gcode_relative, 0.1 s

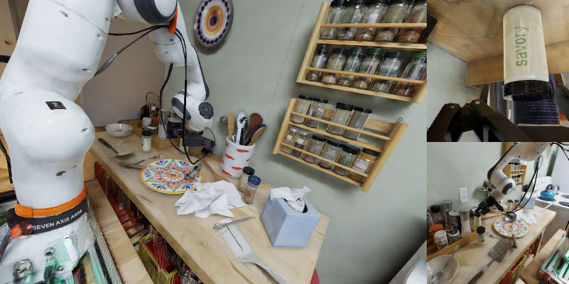R 568 281 98, 31 70 -64, -91 40 0, 76. Camera -8 -447 465, 69 62 -37, 71 -68 18

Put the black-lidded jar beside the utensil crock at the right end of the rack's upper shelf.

G91 G1 X-0.3 Y-0.5 Z0.3 A0.0 B0.0 C0.0 S76.1
